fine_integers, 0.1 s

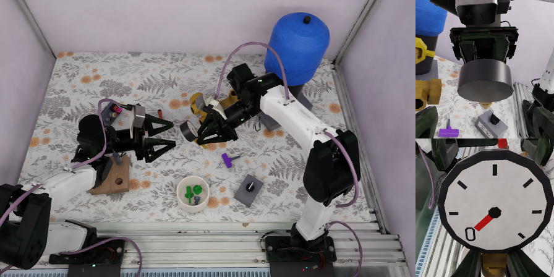R 250 -11 230, -32 80 -50, 92 15 -35, 18. L 247 70 254, 16 -99 3, -93 -14 34, 75. Camera -161 4 956, 49 -4 -87, -1 -100 4
25033,-1126,23018,-15355,-14755,-4604,1832,24733,7012,25432,14186,-8343,10817,7491

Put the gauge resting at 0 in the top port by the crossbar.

25033,-1126,23019,-15354,-14755,-4604,0,25006,5521,25414,14145,-8200,10920,7566
